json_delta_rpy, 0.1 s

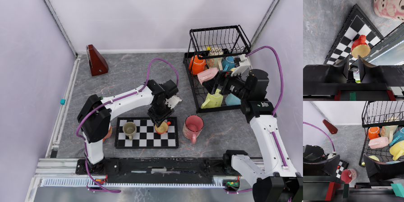R 305 -217 281, 81 50 -30, 38 -85 -37, 86. L 190 23 109, -3 -16 -99, -78 -62 12, 29. Camera -171 20 942, 50 3 -87, 1 -100 -3

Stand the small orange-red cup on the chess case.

{"right": {"grip": 1.00}, "left": {"position": {"x": 2.9, "y": -3.6, "z": 12.0}, "rotation": {"roll": -0.8, "pitch": -0.6, "yaw": 0.1}, "grip": 0.34}}
